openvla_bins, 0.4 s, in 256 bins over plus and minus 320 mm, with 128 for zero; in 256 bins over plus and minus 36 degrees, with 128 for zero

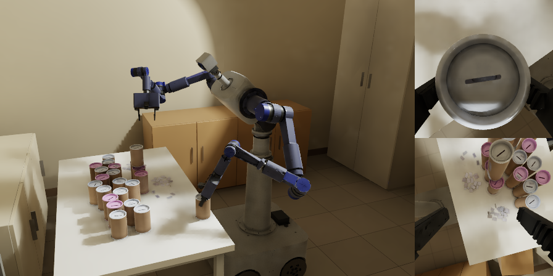R -355 -115 2142, 3 100 -8, -100 2 -9, 82. L -18 291 1712, -41 81 41, 26 -33 91, 70. Base. Camera 949, 0 -94 -34

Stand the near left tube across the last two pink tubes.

128 128 128 128 128 128 255 128 125 127 129 128 128 179 128 128 128
